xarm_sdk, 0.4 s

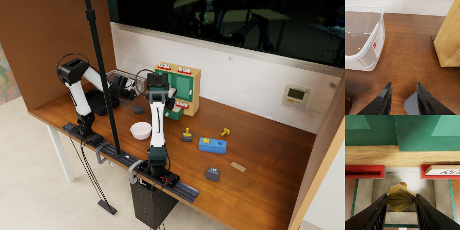R 446 -1 74, 61 10 -78, 14 -99 -2, 40. L 381 238 109, 83 12 -55, 14 -99 0, 34. Camera -598 -742 901, 67 47 -57, 57 -82 -1
right.set_servo_cartesian([445.6, -0.8, 74.1, -178.2, -38.5, 6.8])
right.set_gripper_position(366)
left.set_servo_cartesian([380.8, 238.2, 109.3, -179.8, -56.9, 7.7])
left.set_gripper_position(310)

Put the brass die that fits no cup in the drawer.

right.set_servo_cartesian([444.9, 0.1, 74.1, -178.1, -38.9, 7.0])
right.set_gripper_position(0)
left.set_servo_cartesian([380.6, 238.2, 109.2, -179.8, -56.9, 7.7])
left.set_gripper_position(314)
